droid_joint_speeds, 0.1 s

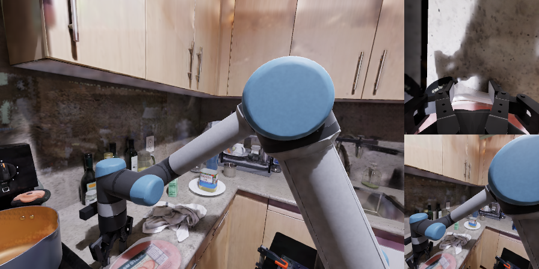R joints -166 -61 99 -127 -90 -1, 560 277 16, -1 -1 -100, 26 -97 0, 50. Camera 107 490 483, 57 -81 -16, -81 -58 6

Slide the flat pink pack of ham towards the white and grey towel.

[0.00, 0.01, 0.00, -0.01, 0.00, 0.00, 0.41]
